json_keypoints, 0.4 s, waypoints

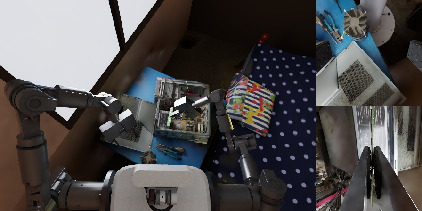R 474 -83 195, -8 71 -70, 17 70 69, 3. L 265 168 333, -33 -24 -91, -60 80 0, 94. Camera 7 20 1339, 42 -1 -91, 1 -100 2
{"right": {"points": [483.7, -167.8, 279.2, 471.7, -90.8, 187.2, 475.5, -74.7, 203.1]}, "left": {"points": [304.2, 197.3, 442.6, 230.8, 213.7, 333.1, 299.1, 122.4, 333.0]}}

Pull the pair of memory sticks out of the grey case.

{"right": {"points": [482.4, -157.6, 268.4, 469.9, -79.6, 177.6, 471.7, -65.5, 191.7]}, "left": {"points": [304.3, 197.2, 442.7, 230.9, 213.7, 333.2, 299.1, 122.4, 333.0]}}
